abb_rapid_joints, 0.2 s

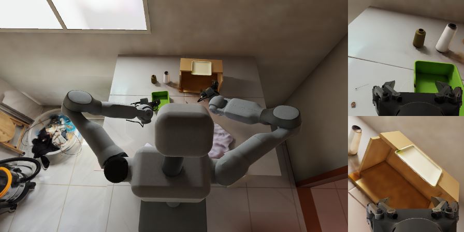R joints 50 34 -105 112 84 -19 36, 638 -220 148, 84 9 -53, 41 -75 52, 89. L joints 134 50 -73 -116 -134 -23 -52, 550 158 76, 75 1 -67, 14 -98 14, 89. Camera -189 -18 1244, 47 1 -88, 2 -100 0
T_ROB_R: MoveAbsJ [50.1,34.3,-105.3,111.9,84.1,-18.6,36.0], vmax, fine, tool0;
T_ROB_R: g_MoveTo 89.4;
T_ROB_L: MoveAbsJ [133.7,50.0,-73.1,-115.6,-133.9,-23.2,-51.8], vmax, fine, tool0;
T_ROB_L: g_MoveTo 89.4;

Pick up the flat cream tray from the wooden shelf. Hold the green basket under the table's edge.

T_ROB_R: MoveAbsJ [50.6,45.3,-109.2,110.4,87.0,-17.6,45.6], vmax, fine, tool0;
